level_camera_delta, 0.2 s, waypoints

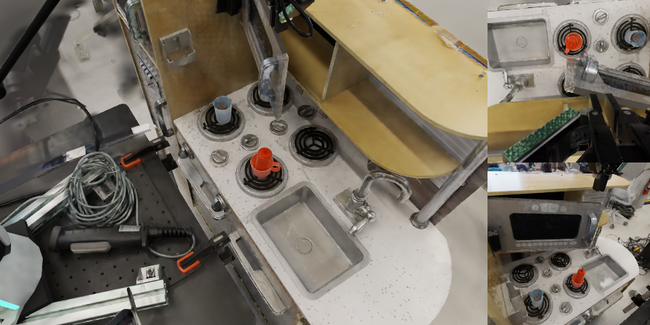R 55 429 536, -2 100 0, -48 -1 88, 12. Camera 883, 0 85 53, 100 0 0

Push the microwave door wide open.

R547524523496496503488
